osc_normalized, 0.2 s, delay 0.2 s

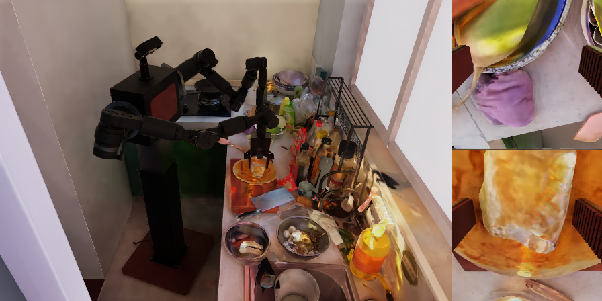R 465 101 47, -5 16 -99, -95 -32 0, 81. L 371 468 106, 0 1 -100, 1 -100 -1, 86. Camera 781 -1239 1084, -28 77 -56, 94 35 0

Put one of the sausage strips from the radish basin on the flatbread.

[0.034, -0.156, 0.166, 0.077, 0.025, 0.072, -0.99, 0.000, 0.000, 0.000, 0.000, 0.000, 0.000, -1.00]
